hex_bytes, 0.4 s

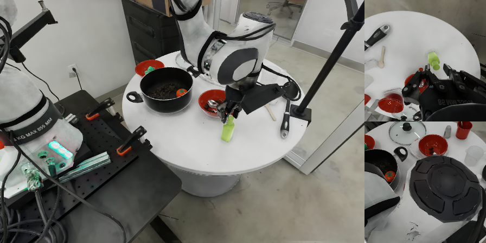R 151 498 444, -2 100 2, -85 0 -52, 48. Camera 614, -3 75 66, 100 4 0

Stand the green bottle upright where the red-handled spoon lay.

7FF8018067F68047FAE5C
